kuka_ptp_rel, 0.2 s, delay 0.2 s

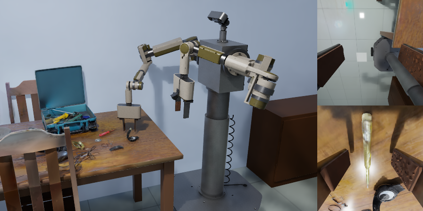R joints -19 71 -76 -106 -80 -4, 530 -194 32, 0 0 -100, -89 45 0, 64. L joints -21 34 -111 -107 100 -57, 419 368 341, 2 -2 -100, 1 -100 2, 84. Camera 991 1613 872, -32 -88 -34, -94 34 0

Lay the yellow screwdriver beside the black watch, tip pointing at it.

R: PTP_REL {A1 -0.39, A2 0.26, A3 1.02, A4 -0.53, A5 -0.01, A6 -0.44}
R: GRIP(40.3)
